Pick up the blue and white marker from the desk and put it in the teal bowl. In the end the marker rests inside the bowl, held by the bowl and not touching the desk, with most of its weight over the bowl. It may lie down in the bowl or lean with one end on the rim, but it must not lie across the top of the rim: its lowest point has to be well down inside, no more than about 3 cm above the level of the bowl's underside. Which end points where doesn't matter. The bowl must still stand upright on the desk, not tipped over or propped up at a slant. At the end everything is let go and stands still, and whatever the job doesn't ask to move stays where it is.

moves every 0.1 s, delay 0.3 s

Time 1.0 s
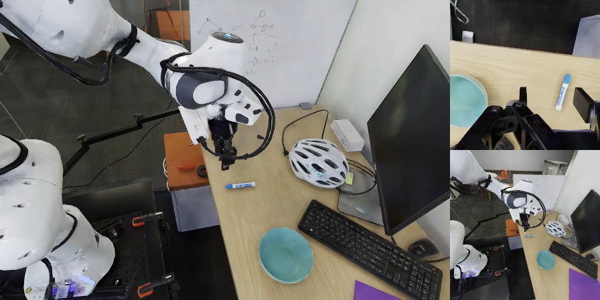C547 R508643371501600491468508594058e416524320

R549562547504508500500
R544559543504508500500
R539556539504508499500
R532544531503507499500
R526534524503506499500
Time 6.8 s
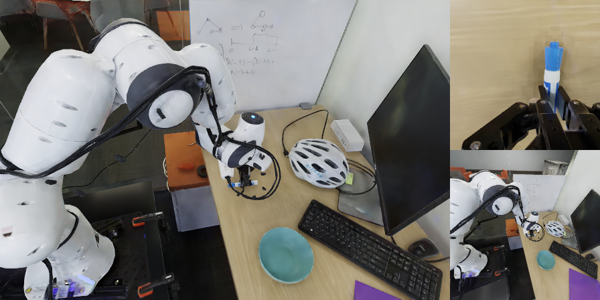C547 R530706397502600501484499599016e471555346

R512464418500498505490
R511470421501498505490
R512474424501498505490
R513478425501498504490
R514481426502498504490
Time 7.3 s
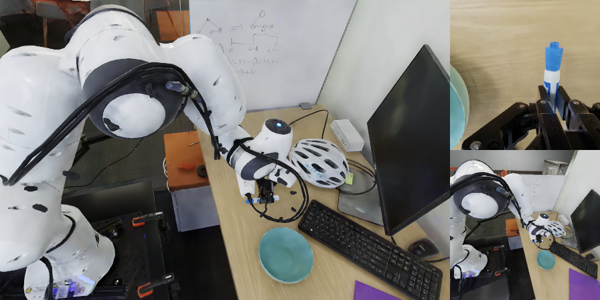C547 R546691367504600499485502599016e468545330

R515486431502498504490
R516490437502498504490
R512494452501498504490
R509498467502498504490
R503500485502498504490
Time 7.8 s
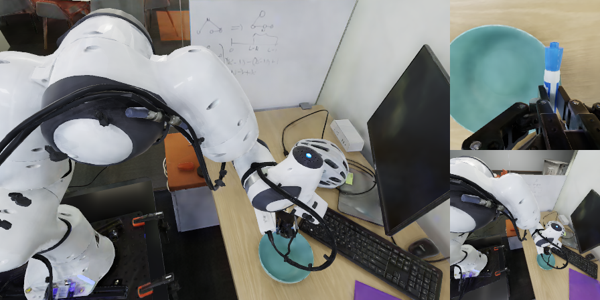C547 R555686337503600499486502599016e468543319

R499501497502498503490
R497500502502498503490
R496499503502498503490
R496498503502498503490
R496498503502498503490
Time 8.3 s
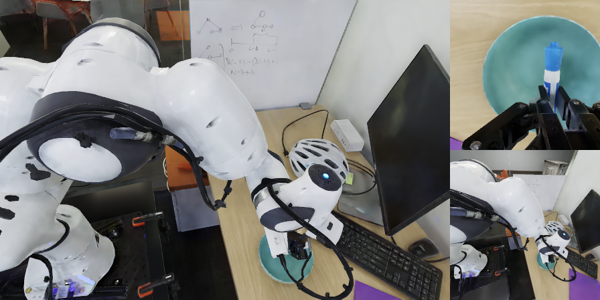C547 R559685326502600498486502599016e469544314

R496498503502498503490
R497498503
R498499502
hold
hold
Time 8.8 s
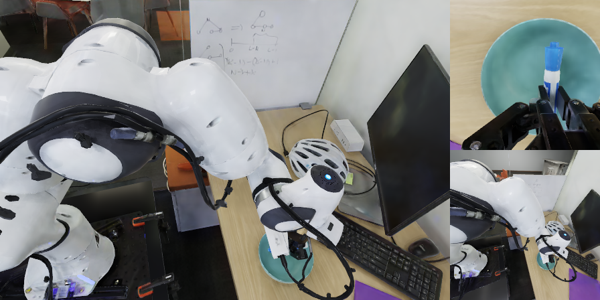C547 R558685326500600499484501599016e469544314

hold
hold
hold
hold
hold
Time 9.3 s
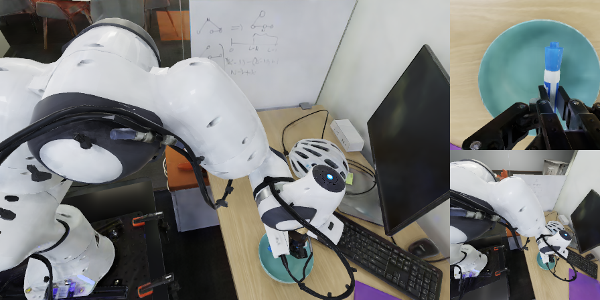C547 R558685326499600500483500599016e469544314

hold
R501512498
R502525495
R503539494
R506549494
R509547495
R510541495499500497490
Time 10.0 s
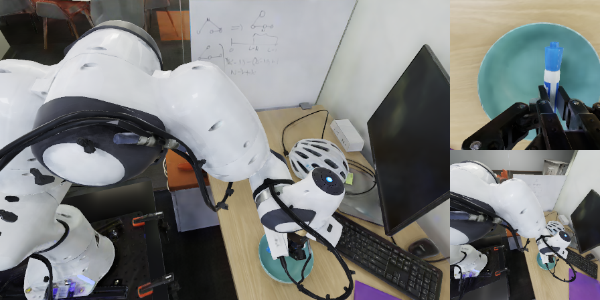C547 R557687326498600500484499599016e470545314

R511529496499499496490
R511520496498499496490
R510513496498499496490
R509509495498499496490
R509506495497499496490
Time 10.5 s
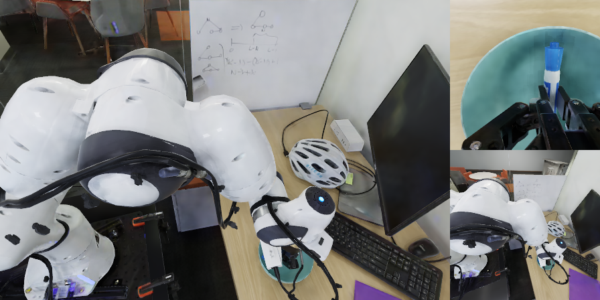C547 R556702326497600502485497599016e477553313

R508505495497499497490
R508504496497499497490
R507503496497499497490
R506503496497499497490
R506503496497499497490
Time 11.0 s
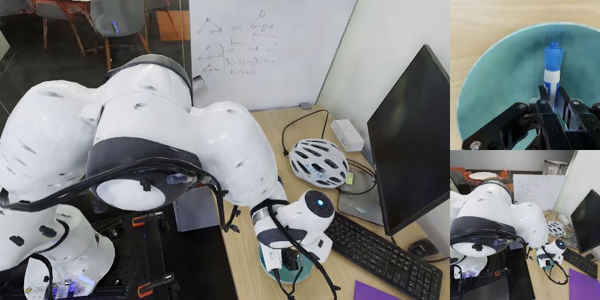C547 R557704326497600502485497599016e479555313

R505503497498499497490
R504503499
R502502500
hold
hold
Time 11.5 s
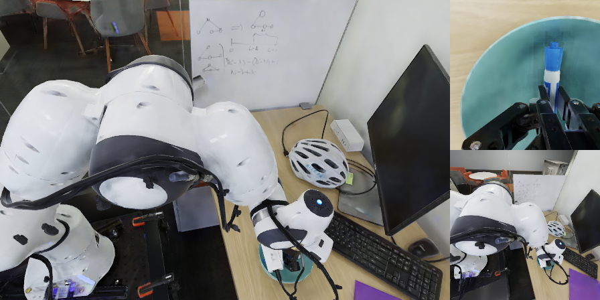C547 R558704325499600500483499599016e479555313

hold
hold
hold
R500499500500500500528
R500499500500500500528
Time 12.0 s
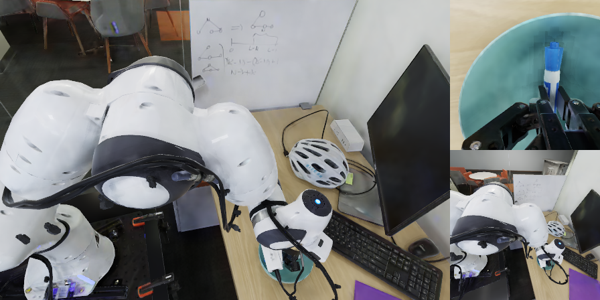C547 R559705325500600500483500599016e480555314

R500499500500500500527
R499499500500500500519
R499499500500500500510
hold
hold
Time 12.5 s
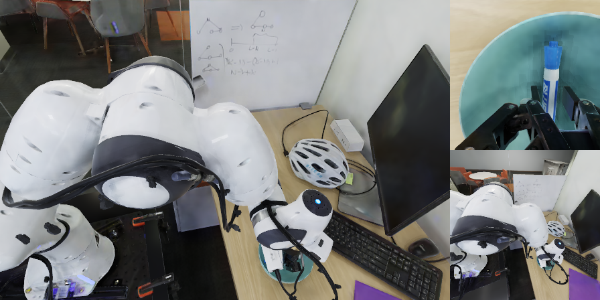C547 R559705325500600500484500599033e480555314

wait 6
R499490500
R499481500
R498464500
R496451500
R491441500
R488435501501500503500
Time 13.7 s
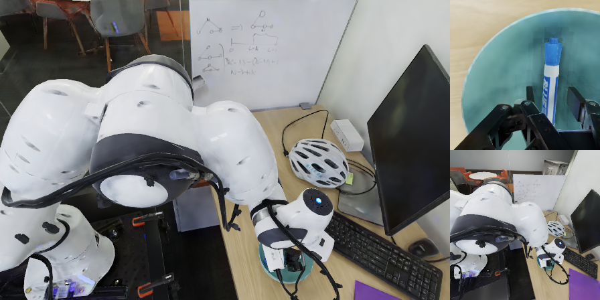C547 R560703325501600500484500599044e478554314

R486444502501500504500
R484455503502500504500
R484474503502500504500
R485488503503500504500
R486497503503500504500
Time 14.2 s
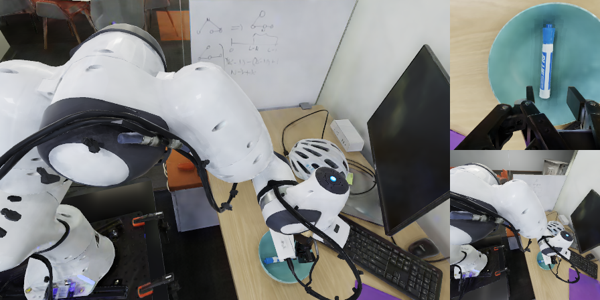C547 R563683324503600498484503599044e470545314

R487500503503500504500
R489500503503500503500
R490499504503499503500
R492498503502499502500
R494497501
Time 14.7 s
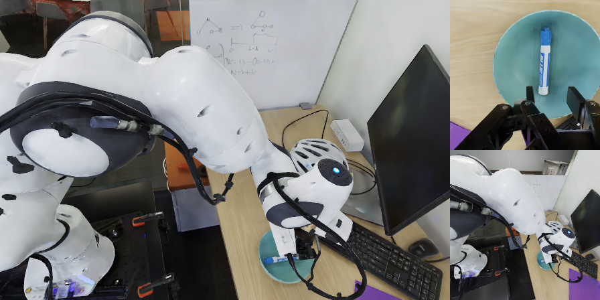C547 R561679324502600498484503599044e466542314

R497497500
R498498500
hold
hold
hold
